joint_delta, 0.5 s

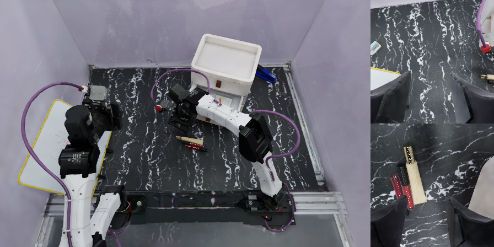R joints 47 124 111 -61 -5 -24, 315 29 94, 15 25 -96, 95 -32 6, 50. L joints 1 42 63 -39 9 3, 251 286 323, 94 -14 -31, -14 -99 -1, 54. Camera -178 32 975, 50 0 -87, -1 -100 -1

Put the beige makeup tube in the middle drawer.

R514543541465463437501 L500500500500500500501
